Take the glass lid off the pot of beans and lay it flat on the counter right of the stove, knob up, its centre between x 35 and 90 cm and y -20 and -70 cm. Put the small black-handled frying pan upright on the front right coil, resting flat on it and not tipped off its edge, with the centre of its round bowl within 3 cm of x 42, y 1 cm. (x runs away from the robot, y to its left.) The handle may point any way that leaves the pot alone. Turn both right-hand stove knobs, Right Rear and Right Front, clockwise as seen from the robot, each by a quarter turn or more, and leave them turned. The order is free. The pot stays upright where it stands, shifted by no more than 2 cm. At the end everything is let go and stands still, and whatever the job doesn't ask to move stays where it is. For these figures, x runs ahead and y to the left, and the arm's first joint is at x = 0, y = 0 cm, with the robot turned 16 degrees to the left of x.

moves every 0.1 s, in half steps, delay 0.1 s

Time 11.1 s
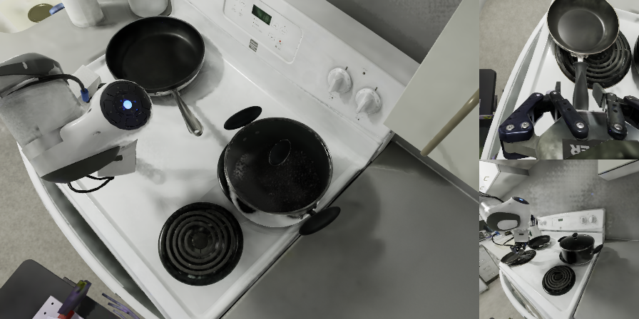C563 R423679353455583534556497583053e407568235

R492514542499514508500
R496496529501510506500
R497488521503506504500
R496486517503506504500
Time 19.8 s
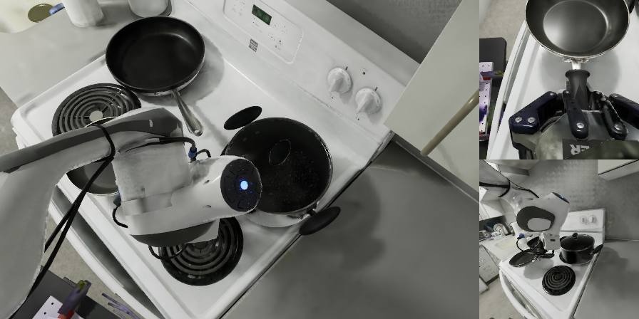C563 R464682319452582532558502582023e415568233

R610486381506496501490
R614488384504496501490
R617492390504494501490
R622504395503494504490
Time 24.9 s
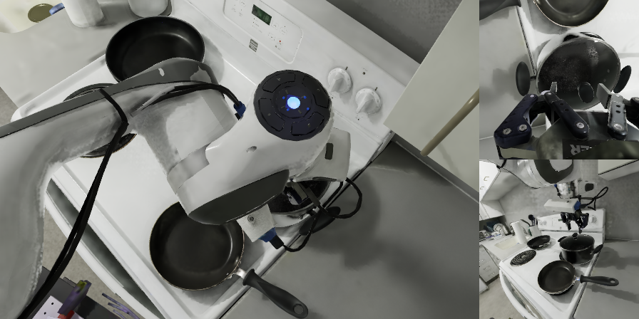C563 R518653324510595529433485573065e417568234

R505508564505450455500
R505506546503462465500
R505504523501478478500
R504502512500488486500
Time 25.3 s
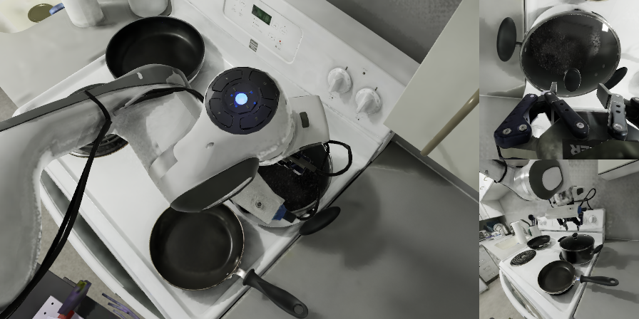C563 R518654332520591535417496556065e417568235

R503502506499494490500
R503502506499496492500
R503502504499496492500
R503502504499498492500
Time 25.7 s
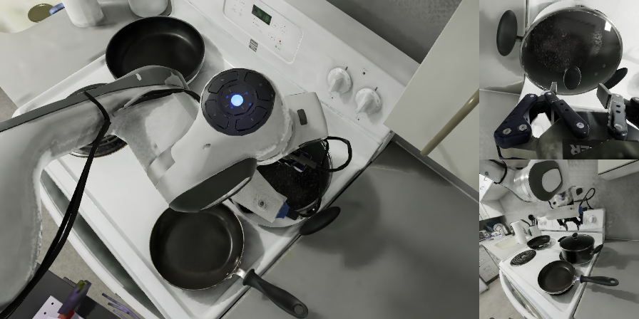C563 R519654333521591536416498554065e417568235

R501504504
R498504502
hold
hold
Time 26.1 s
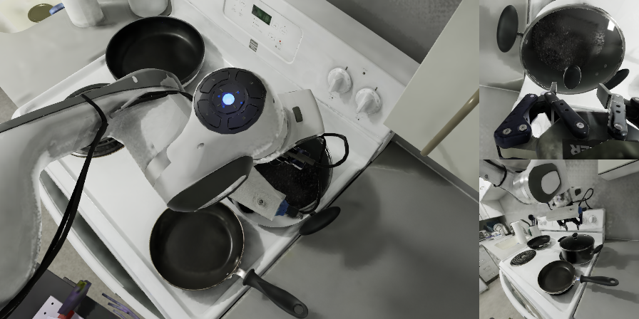C563 R519654334523591536415501553065e417568235

R502498498
hold
hold
hold
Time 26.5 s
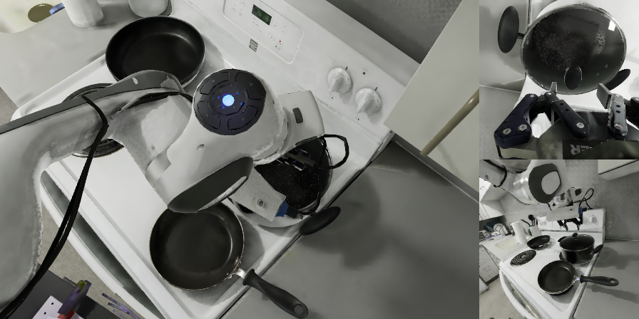C563 R519654333523591535416500554065e417568235

hold
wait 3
R503508504
R505518507
R510542515500496500495
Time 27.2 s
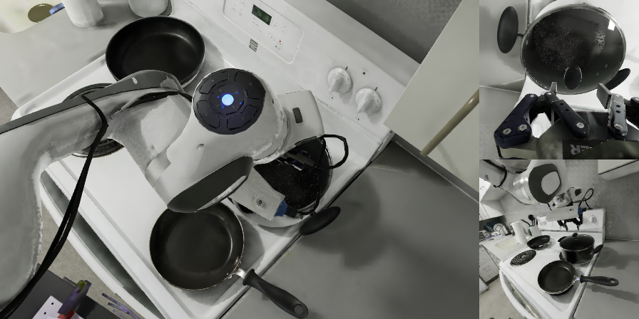C563 R519654333523591536416500554065e417569235

R516564524500496502495
R520576527500494502493
R522576529500494502500
R520560525502494502500
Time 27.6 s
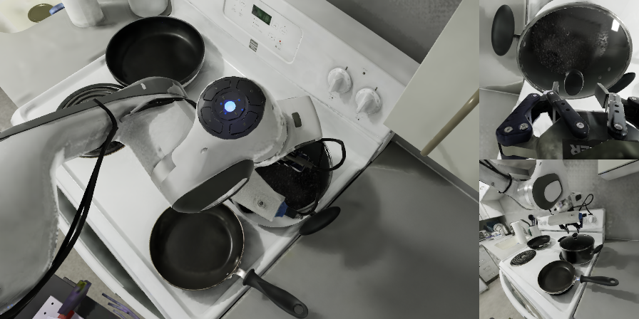C563 R520662335523591535416501554058e420569238

R517544522
R513522518
R510510515
R508504513
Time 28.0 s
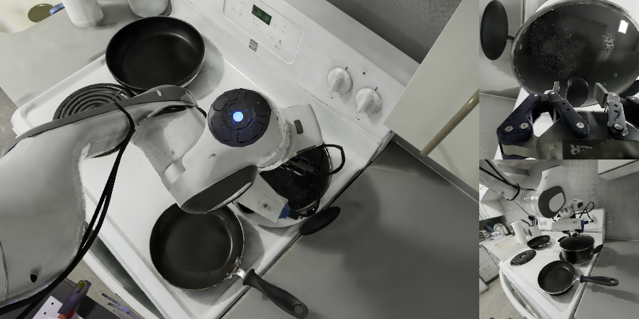C563 R521667336523591535415501553058e423570241

R508502513
R508502513
R508502513
R508504511
R507506507
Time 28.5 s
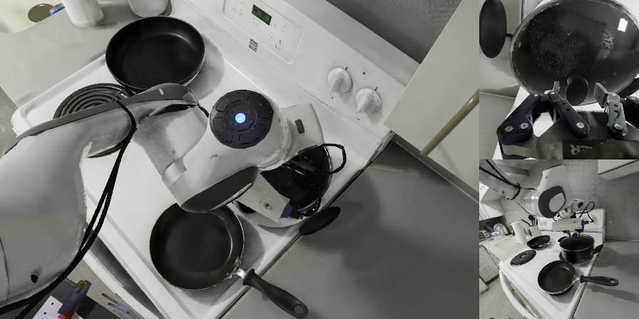C563 R522667337522590536415500552058e423570242

R505506505
R500504502
hold
hold
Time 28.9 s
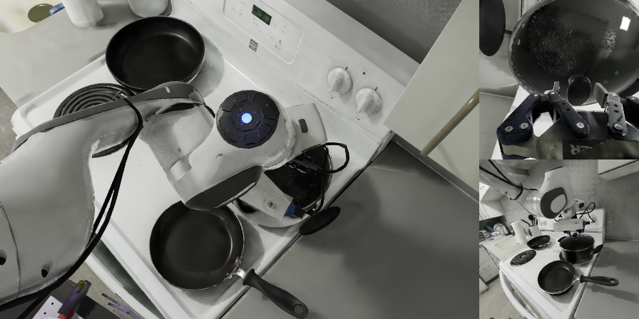C563 R523668338522591536414500552058e424571243

R498498498
R498498498
R498498498
R497498496
R497498496
R497498496
R498498498
R496498499498500500460
R496498499498500500460
R496498499498500500460
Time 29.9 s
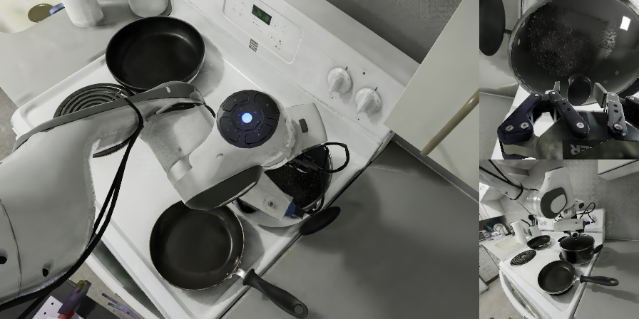C563 R523668338522591536414500552040e424571243

R498498498500500500460
R497498496500500500465
R497498496500500500465
R497498496500500500465
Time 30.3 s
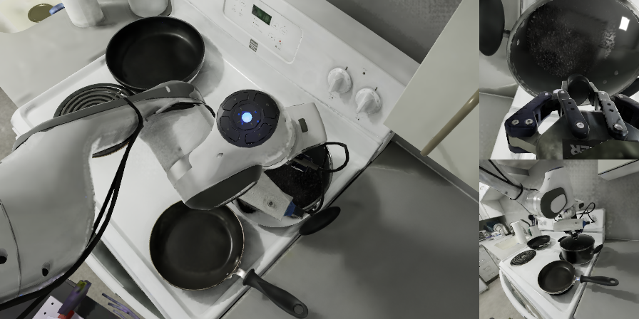C563 R522668338521591536414500552035e424571243

R497498496
R497498496
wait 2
R500488498
R500478498
R500456498
R504434499
R506428501
R508428503
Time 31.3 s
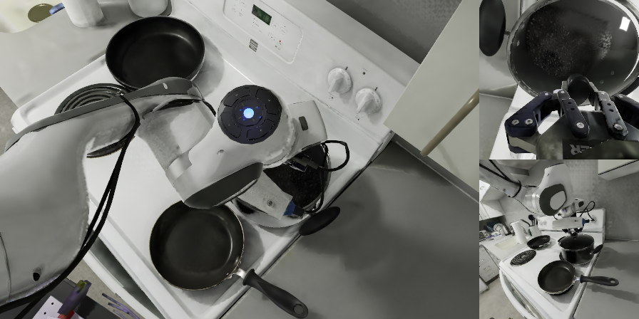C563 R521664337519591536414498550035e423570241

R513444504501504496490
R515460506501504496490
R517472508501504496490
R518478510501504494490
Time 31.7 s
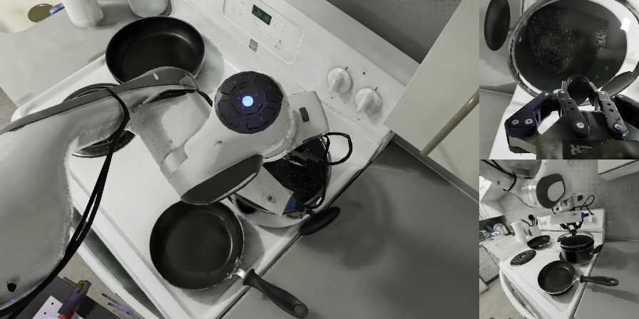C563 R520660337519591536413498550035e421570239

R520478509501504494490
R520478509501504494490
R516480510503504495490
R513486508
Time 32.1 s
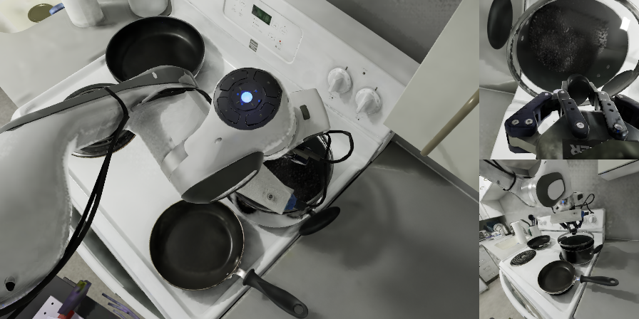C563 R521658337520591536414499551035e421570239

R509494505
R507500503
R504502501
R504504501
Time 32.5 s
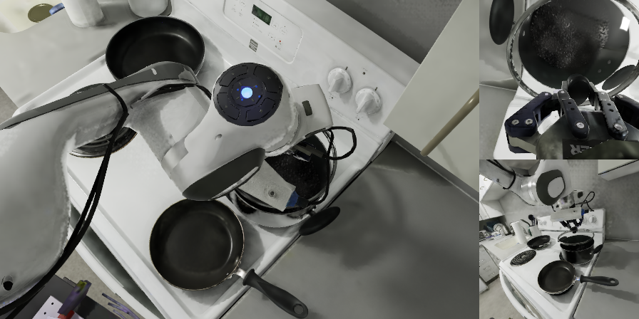C563 R522657338521591536414499552035e421570239

R502504502
R502504500
R500506500
R500506500
R500504500
hold
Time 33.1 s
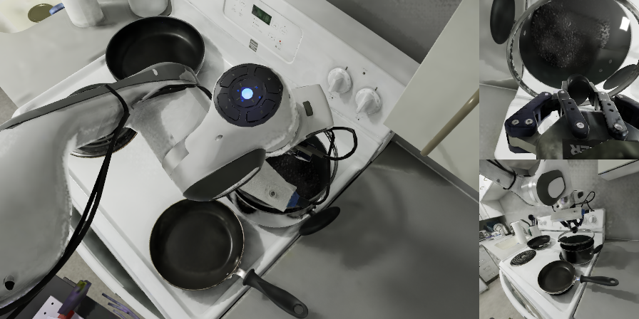C563 R522657338522591536414500552035e421570240

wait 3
R506500489500502500490
R515500478500506500490
R539500448500514500490
R557500423500522500490
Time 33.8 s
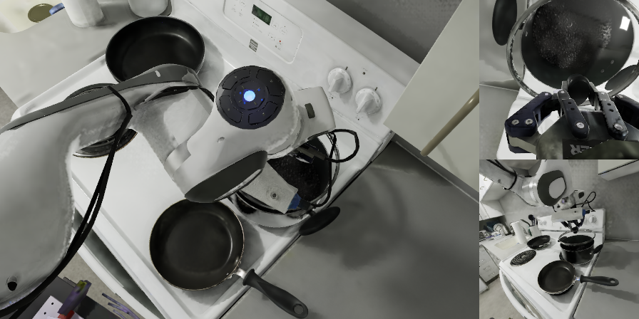C563 R525657336523591536416500554035e422570239

R579500391500530500490
R590500372500534500490
R595502363500534500490
R595502363500532500490
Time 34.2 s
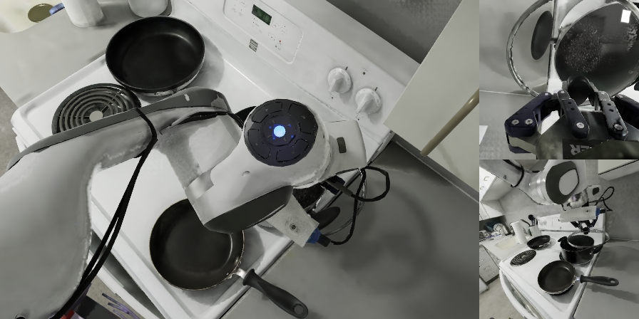C563 R539658318528591531426500567035e423570237

R594504367500530500490
R596508371500528502490
R601512374500526502490
R605514377500524502490
